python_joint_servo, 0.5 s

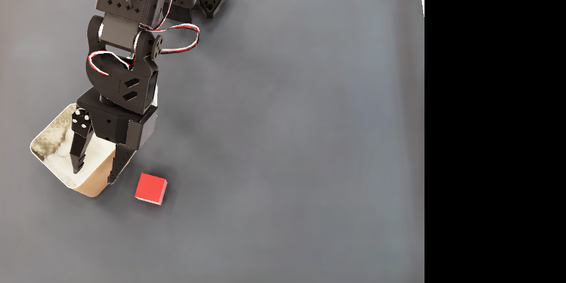R joints 19 -14 38 21 -88, 248 -93 82, 67 -23 -70, 34 94 1, 33. Camera 334 28 551, -24 1 -97, 0 100 1
arm.servo_j([0.336, -0.238, 0.668, 0.360, -1.543])
arm.gripper.move(0.033)

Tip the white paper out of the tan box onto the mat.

arm.servo_j([0.348, -0.182, 0.703, 0.286, -1.533])
arm.gripper.move(0.000)
